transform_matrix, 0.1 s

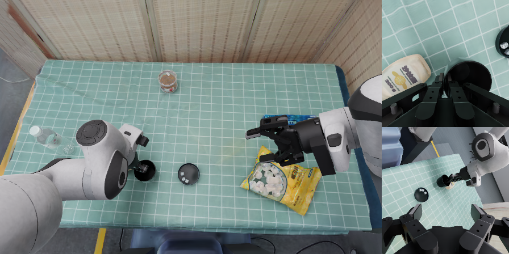R 362 -194 311, 0 82 -57, 50 50 71, 85. L 377 163 79, -2 -7 -100, -47 -88 7, 5. Camera 200 -30 858, 38 0 -92, -4 -100 -1
right matrix: -0.868 0.497 -0.004 0.362 0.281 0.497 0.821 -0.194 0.410 0.711 -0.571 0.311; gripper: 0.085
left matrix: 0.885 -0.466 -0.021 0.377 -0.466 -0.882 -0.071 0.163 0.015 0.072 -0.997 0.079; gripper: 0.005

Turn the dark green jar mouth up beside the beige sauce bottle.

right matrix: -0.867 0.498 -0.010 0.363 0.276 0.498 0.822 -0.195 0.415 0.710 -0.569 0.310
left matrix: 0.868 -0.496 -0.031 0.378 -0.497 -0.867 -0.043 0.164 -0.005 0.053 -0.999 0.058; gripper: 0.000
